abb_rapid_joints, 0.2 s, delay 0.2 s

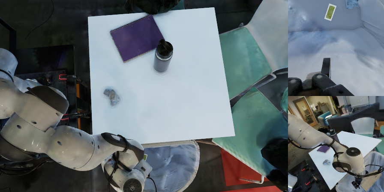R joints -37 50 -7 -101 11 151 -137, 465 -437 -25, 1 0 -100, -100 9 -1, 71. Camera 529 -256 1116, 3 18 -98, 99 -12 0
MoveAbsJ [-36.6,50.2,-6.6,-100.9,10.9,150.6,-136.5], vmax, fine, tool0;
g_MoveTo 70.7;

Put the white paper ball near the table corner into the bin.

MoveAbsJ [-36.3,49.4,-6.9,-101.6,10.1,150.3,-135.7], vmax, fine, tool0;
g_MoveTo 71.0;
